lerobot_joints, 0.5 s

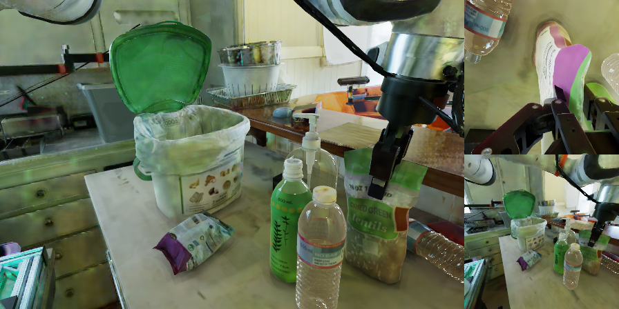R joints -11 33 -14 -75 13 100 -144, 651 -227 162, -6 13 -99, -89 -45 0, 22. Camera 286 -507 368, 37 87 -34, 91 -41 -4
{"j1.pos": -11.4, "j2.pos": 33.2, "j3.pos": -13.7, "j4.pos": -74.6, "j5.pos": 13.3, "j6.pos": 100.2, "j7.pos": -144.1, "grip.pos": 25}

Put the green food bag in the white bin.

{"j1.pos": -11.2, "j2.pos": 32.8, "j3.pos": -14.0, "j4.pos": -75.1, "j5.pos": 13.1, "j6.pos": 100.2, "j7.pos": -144.0, "grip.pos": 0}
